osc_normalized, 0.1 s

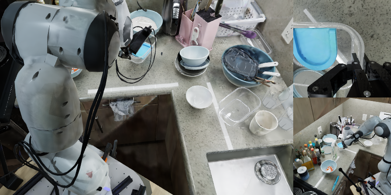R 571 171 110, 18 0 -98, -98 3 -18, 12. Camera -38 -272 880, 47 27 -84, 49 -87 0

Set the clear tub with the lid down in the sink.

[-0.016, -0.034, 0.122, 0.000, 0.000, 0.000, 1.00]
